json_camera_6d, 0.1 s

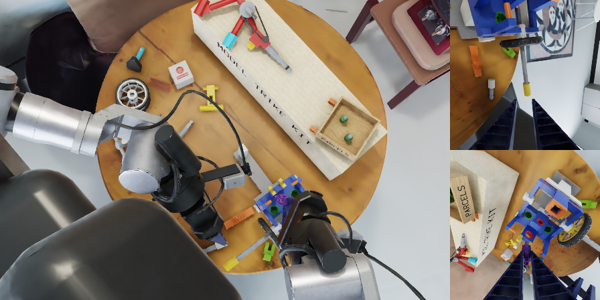R 121 103 1100, -4 -30 95, -34 90 26, 13. L -6 170 1133, 48 57 67, 36 56 -74, 25. Camera 1312, 0 -16 -99
{"right": {"position": [0.121, 0.103, 1.100], "rotation": [0.939, 0.315, 0.139, -0.342, 0.902, 0.264], "gripper": 0.013}, "left": {"position": [-0.006, 0.170, 1.133], "rotation": [0.802, -0.595, -0.062, 0.361, 0.564, -0.742], "gripper": 0.025}}

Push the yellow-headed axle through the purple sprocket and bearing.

{"right": {"position": [0.132, 0.105, 1.105], "rotation": [0.886, 0.450, 0.117, -0.464, 0.867, 0.183], "gripper": 0.000}, "left": {"position": [-0.015, 0.199, 1.146], "rotation": [0.704, -0.704, -0.097, 0.389, 0.496, -0.776], "gripper": 0.024}}
